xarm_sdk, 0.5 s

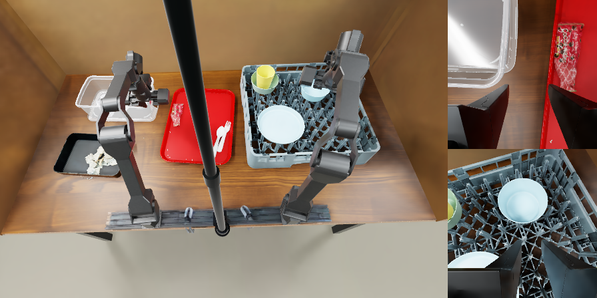R 389 -379 267, 54 -19 -82, -33 -94 0, 20. L 445 283 122, 22 -1 -98, -2 -100 1, 40. Camera -181 -22 859, 48 0 -87, -2 -100 -2
right.set_servo_cartesian([388.7, -379.3, 266.7, 180.0, -34.7, -19.5])
right.set_gripper_position(201)
left.set_servo_cartesian([444.8, 282.5, 122.4, 179.6, -12.6, -0.8])
left.set_gripper_position(399)

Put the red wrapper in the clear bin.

right.set_servo_cartesian([388.9, -379.4, 266.7, 180.1, -34.7, -19.6])
right.set_gripper_position(199)
left.set_servo_cartesian([432.0, 197.9, 47.0, 179.4, -0.4, -3.0])
left.set_gripper_position(413)
